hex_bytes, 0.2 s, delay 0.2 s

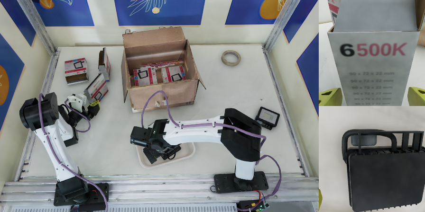R 13 894 326, 8 97 23, 81 -20 55, 93. L -317 903 567, 49 14 86, 87 0 -49, 57. Camera 942, -1 86 51, 100 1 0

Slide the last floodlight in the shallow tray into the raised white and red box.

7E982383387C7E4809000800800800800800800656
